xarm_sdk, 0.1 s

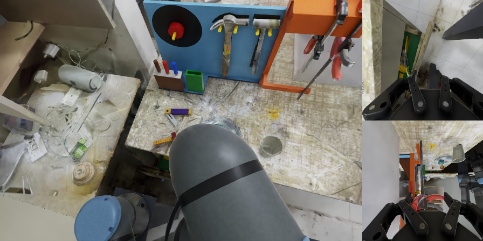R 603 -420 707, 2 95 -30, -100 3 1, 88. L 137 -54 366, 13 17 -98, -93 -31 -18, 57. Camera 97 -13 1296, 35 22 -91, 23 -96 -14
right.set_servo_cartesian([603.2, -419.8, 707.2, 177.6, 72.6, -94.1])
right.set_gripper_position(850)
left.set_servo_cartesian([136.8, -54.1, 365.9, -169.6, 6.6, -70.2])
left.set_gripper_position(554)

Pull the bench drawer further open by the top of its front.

right.set_servo_cartesian([603.4, -419.5, 707.3, 177.5, 72.6, -94.1])
right.set_gripper_position(846)
left.set_servo_cartesian([162.7, -45.4, 304.6, -172.0, 9.5, -82.4])
